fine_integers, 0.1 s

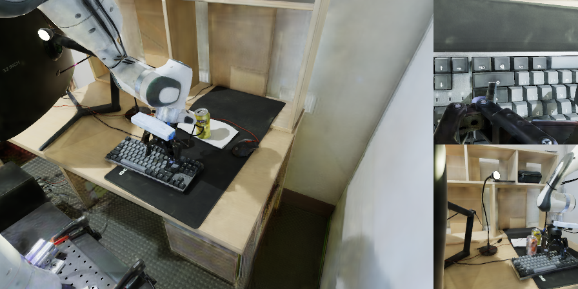R 465 61 51, -38 11 -92, -5 99 14, 88. Camera 83 -451 629, 64 44 -64, 56 -83 -1
46519,6129,5080,1115,-27489,-1772,8840

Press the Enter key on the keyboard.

46705,6127,4854,1071,-27496,-1764,8840
